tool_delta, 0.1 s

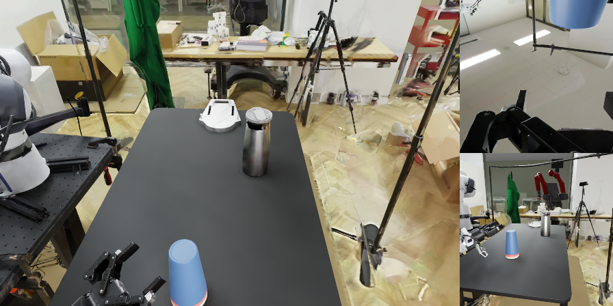R -141 484 326, 70 -36 61, -66 -1 75, 87. Camera 717, 1 60 80, 100 -1 0

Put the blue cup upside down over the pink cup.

R499510503500502501500
